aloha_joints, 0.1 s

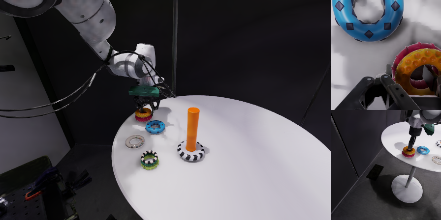R joints -8 41 23 -97 -18 133 -16, 650 142 34, -4 2 -100, -64 77 4, 54. Camera 252 -417 428, 60 64 -48, 72 -69 -2
[-0.146, 0.718, 0.401, -1.698, -0.312, 2.329, -0.285, 0.61]

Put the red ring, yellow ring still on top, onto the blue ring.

[-0.118, 0.735, 0.369, -1.693, -0.348, 2.376, -0.248, 0.60]
